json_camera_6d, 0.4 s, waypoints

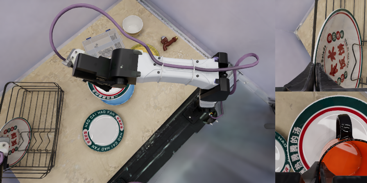R -133 -38 576, -50 -6 87, 43 -88 19, 4. L -508 196 530, -44 -67 60, 76 8 65, 4. Camera 767, -1 -24 -97
{"right": {"position": [-0.133, -0.038, 0.576], "rotation": [-0.755, -0.463, -0.464, 0.426, -0.885, 0.189], "gripper": 0.004}, "left": {"position": [-0.508, 0.196, 0.530], "rotation": [0.481, -0.738, -0.473, 0.757, 0.077, 0.649], "gripper": 0.004}}

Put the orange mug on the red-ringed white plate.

{"right": {"position": [-0.144, -0.039, 0.579], "rotation": [-0.713, -0.475, -0.516, 0.412, -0.879, 0.239], "gripper": 0.000}, "left": {"position": [-0.509, 0.197, 0.530], "rotation": [0.476, -0.738, -0.478, 0.762, 0.074, 0.644], "gripper": 0.000}}
